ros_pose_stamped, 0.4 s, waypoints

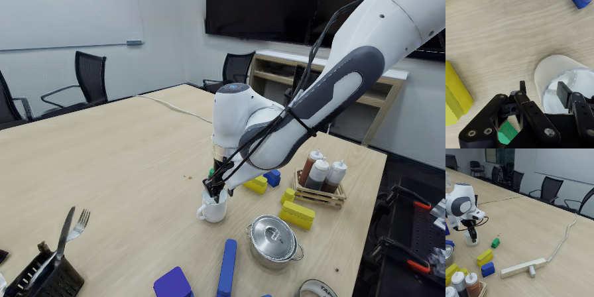R 603 310 64, 0 0 -100, 24 97 0, 48. Camera 338 633 534, 54 -62 -57, -73 -68 5
pose: {position: {x: 0.6029, y: 0.3097, z: 0.0639}, orientation: {x: 0.120, y: 0.993, z: 0.001, w: 0.002}}
gripper: {position: 0.0485}

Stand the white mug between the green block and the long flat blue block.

pose: {position: {x: 0.6008, y: 0.3068, z: 0.1572}, orientation: {x: 0.120, y: 0.993, z: -0.001, w: -0.001}}
gripper: {position: 0.0477}
